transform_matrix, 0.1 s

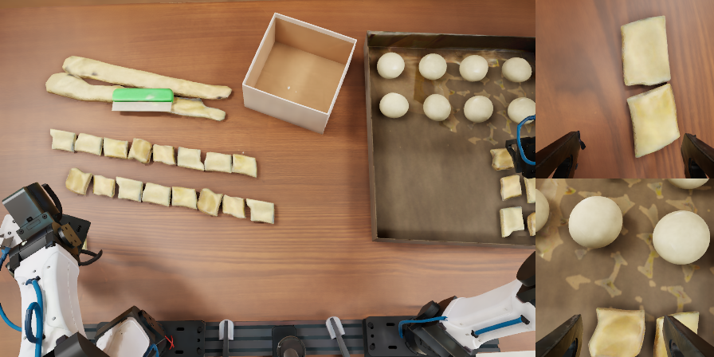R 353 -478 87, 63 8 -77, 13 -99 0, 52. L 170 420 64, 11 41 -91, 97 -26 0, 63. Camera 38 27 919, 29 0 -96, -2 -100 -1
right matrix: 0.765 0.126 0.632 0.353 0.098 -0.992 0.078 -0.478 0.637 0.002 -0.771 0.087; gripper: 0.052
left matrix: 0.234 0.966 0.114 0.170 0.875 -0.260 0.407 0.420 0.423 0.004 -0.906 0.064; gripper: 0.063

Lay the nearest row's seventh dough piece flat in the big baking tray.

right matrix: 0.768 0.127 0.628 0.353 0.096 -0.992 0.083 -0.477 0.633 -0.003 -0.774 0.086; gripper: 0.053
left matrix: 0.117 0.992 0.049 0.173 0.879 -0.127 0.460 0.425 0.462 -0.011 -0.887 0.054; gripper: 0.062
